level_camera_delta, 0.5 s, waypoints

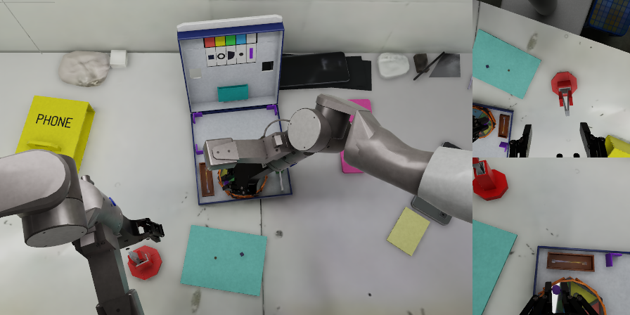R -13 824 245, -58 81 -10, -18 0 98, 11. L -160 693 103, 8 100 -4, -94 6 -34, 65. Camera 863, 1 94 34, 100 -1 0

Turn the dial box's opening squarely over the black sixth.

R502496500500500500515 L540480540508531472505
